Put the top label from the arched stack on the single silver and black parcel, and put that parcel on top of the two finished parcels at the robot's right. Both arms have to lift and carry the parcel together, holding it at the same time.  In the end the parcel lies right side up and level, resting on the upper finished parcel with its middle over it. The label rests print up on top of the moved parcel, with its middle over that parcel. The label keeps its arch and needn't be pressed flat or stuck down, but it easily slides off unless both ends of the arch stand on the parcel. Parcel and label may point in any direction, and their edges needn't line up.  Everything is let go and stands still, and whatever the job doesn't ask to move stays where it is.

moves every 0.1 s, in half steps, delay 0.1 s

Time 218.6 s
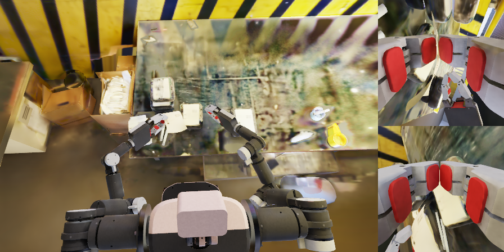C568 R531780388449553568542584466012e598751265 L468781375564532570510406534010e424753247

R507512501491508515500 L523504512
R508510503491508513500 L524502513499500498500
R503518501492508512500 L522502514
R501526502492508512500 L522502514499498498500e491502504
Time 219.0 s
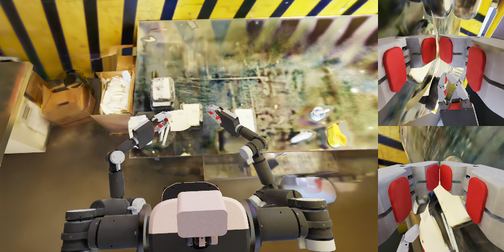C568 R533783389448551568531586459012e598752263 L473782378564532569509407535010e423753248

R500528500492508512500e508506488 L522502514498498496500e486504502
R502526499492508512500e508506490 L524504509
R501522497495506509500 L514504507
R499520498496504506500 L510500508
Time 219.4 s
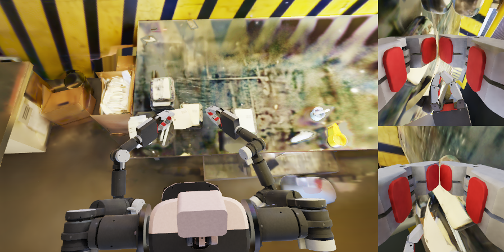C568 R532788389447550568520586453012e598753261 L477782380564532570507407536010e423753249

R499520498494504507500 L513500509497500499500e487502506
R500518500495504509500 L512502508e483502506
R500516500497504508500 L511502506
R500518500496504506500 L510502507
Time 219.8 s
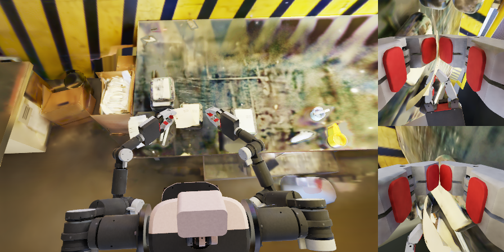C568 R532792389446549568514585450012e597753260 L480782382565532569506407537010e422752250

R500516500495504504500 L510500507
R500512500497504503500 L507500506499500498500
R500510500498502505500e513502499 L507500506e483504501
R499512498e516502501 L506500504e482504499
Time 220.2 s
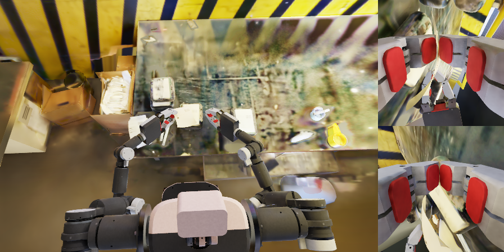C568 R532794389446549569509585447012e597753259 L482782384565532569506407537010e422752252

R502510499499502503500 L508500503
R500506500 L503502503
R500506500496502502500 L503500501
R500506500 L505500502
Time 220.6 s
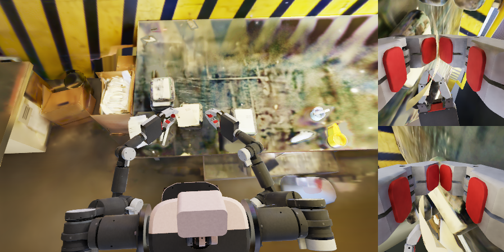C568 R532796389446548569507584446012e598754258 L483783384565532569506407538010e420752252

R500506500499502503500 L505502502
R500506500 L503500503499498498500e485502500
R500506500499502503500 L503500503e483504501
R500506500e512502501 L504504500
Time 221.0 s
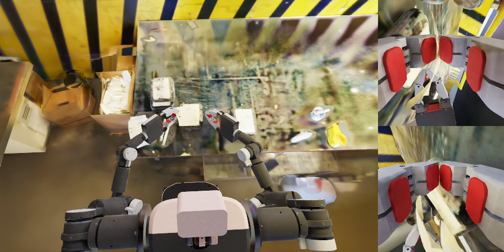C568 R532797389446548569505584446012e598754258 L484782385565531570504408538010e419752252

R499506498499500503500e512502503
R501506497 L503500501
R501504502498502501500 L503500503
R501504502 L503500503
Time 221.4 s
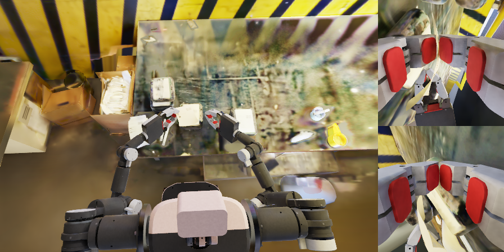C568 R532799389445548569503583445012e599754258 L484783385564532570505408538010e419752253

R500504500499502503500 L503500503
R500506500 L503500503
R500506500499500503500 L503500501
R500504500 L503500501e488500503
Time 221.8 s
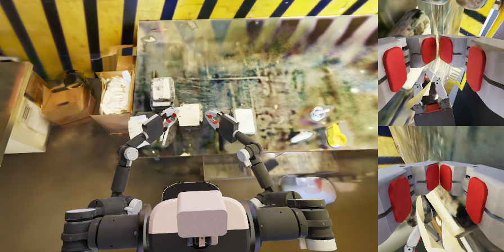C568 R532800389445548569501583444012e599754258 L485783386564532570505408538010e418752253

Le488500503
hold
hold
hold
